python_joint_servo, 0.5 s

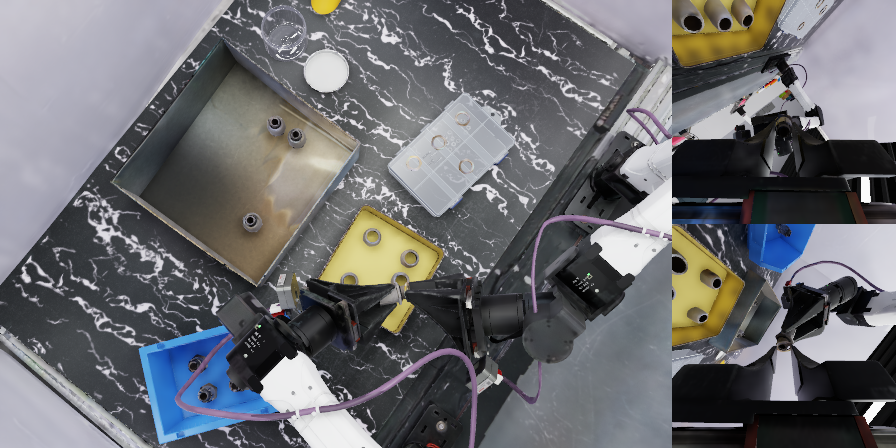R joints 83 88 54 7 40 -97, 185 90 220, 72 59 -36, -3 54 84, 25. L joints -8 99 76 -81 59 -32, 223 119 213, -24 -84 -49, 61 -53 59, 27. Camera 274 166 1027, 8 -11 -99, -80 -59 0
right.servo_j([1.452, 1.541, 0.941, 0.118, 0.705, -1.693])
right.gripper.move(0.025)
left.servo_j([-0.137, 1.730, 1.327, -1.409, 1.024, -0.554])
left.gripper.move(0.027)

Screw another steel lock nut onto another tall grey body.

right.servo_j([1.448, 1.541, 0.936, 0.094, 0.710, -1.584])
right.gripper.move(0.000)
left.servo_j([-0.137, 1.730, 1.327, -1.406, 1.024, -0.554])
left.gripper.move(0.000)
